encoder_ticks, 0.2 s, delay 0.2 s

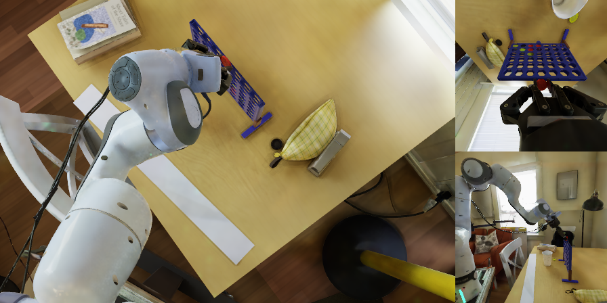R joints 14 10 -4 -121 -44 153 69, 665 94 268, 50 -23 -83, 38 93 -2, 31. Camera 400 -70 1266, 10 6 -99, 49 -87 0
2212,2165,2003,670,1552,3793,2833,31

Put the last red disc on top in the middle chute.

2222,2166,1984,670,1531,3820,2851,17
